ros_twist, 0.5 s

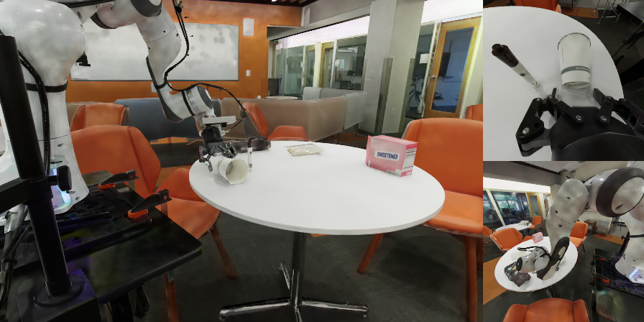R 542 76 17, -17 -69 -70, -97 25 -1, 88. Camera -80 -704 366, 64 70 -30, 74 -67 0

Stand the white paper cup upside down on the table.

twist: {linear: {x: -0.004, y: -0.010, z: -0.009}, angular: {x: 0.01, y: 0.01, z: 0.00}}
gripper: {position: 0.066}
